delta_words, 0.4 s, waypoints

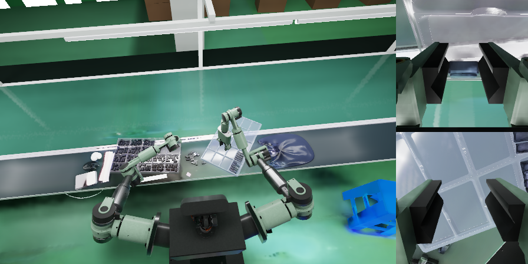R 148 1237 722, 6 100 2, 64 -2 -77, 37. L -204 1332 823, 1 90 43, -100 0 1, 25. Camera 1361, -2 83 56, 100 3 0

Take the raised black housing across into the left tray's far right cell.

R left 2 down 3 near 3 tipaway 0 open 1 L down 3 tipaway 0 close 4
